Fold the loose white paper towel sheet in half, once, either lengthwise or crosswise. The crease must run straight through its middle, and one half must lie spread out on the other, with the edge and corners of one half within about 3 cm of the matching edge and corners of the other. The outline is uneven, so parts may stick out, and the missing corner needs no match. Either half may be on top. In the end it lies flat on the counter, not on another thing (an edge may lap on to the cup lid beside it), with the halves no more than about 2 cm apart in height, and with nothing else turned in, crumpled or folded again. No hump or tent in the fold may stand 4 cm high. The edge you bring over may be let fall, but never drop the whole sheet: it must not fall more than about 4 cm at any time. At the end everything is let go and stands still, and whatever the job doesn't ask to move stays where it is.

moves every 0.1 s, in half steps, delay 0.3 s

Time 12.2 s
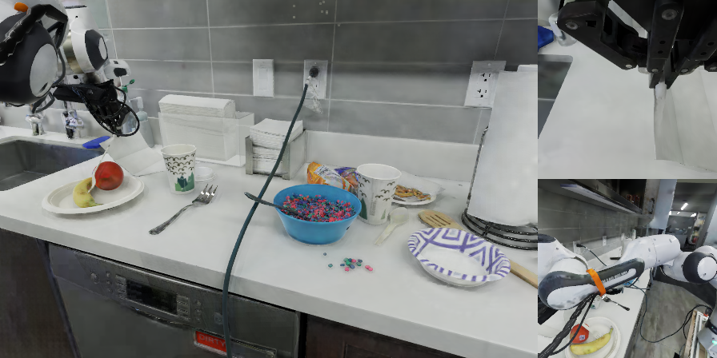C523 R383568494501595530404493526009e405501356

R485486485
R485482487
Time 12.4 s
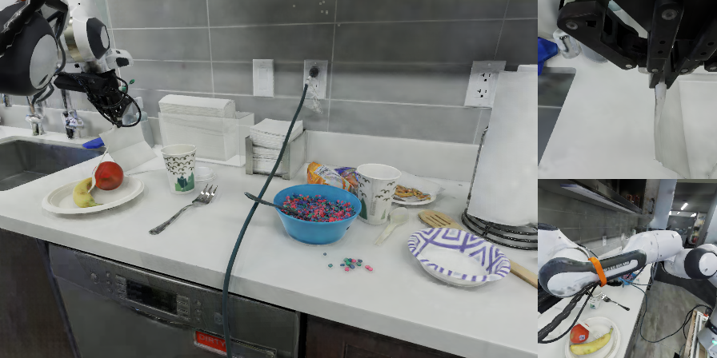C523 R384561494498595531404490526009e406499355

R492480488
R498480490
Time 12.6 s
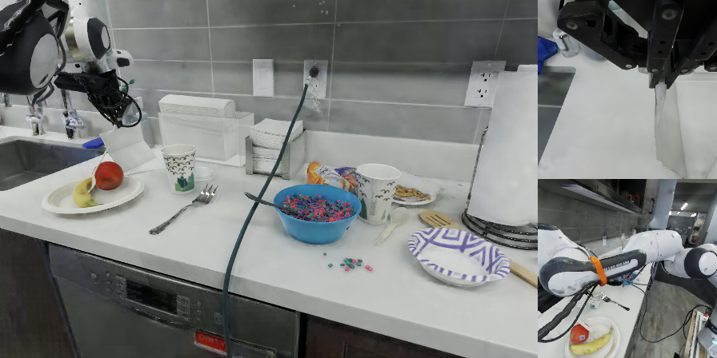C523 R384561494498595530404490526009e406498355

R502486492
R502494494
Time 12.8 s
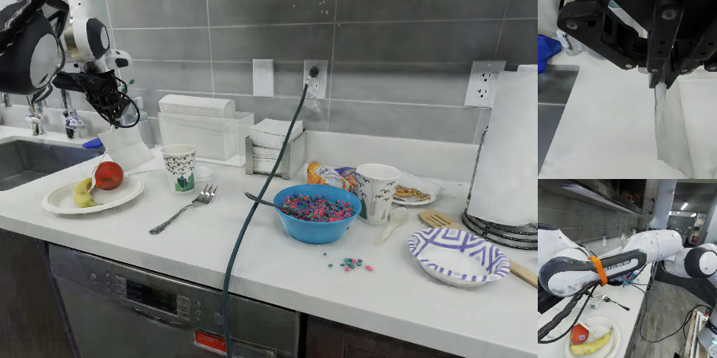C523 R383561493497595530404489525009e407498355

hold
R500504500
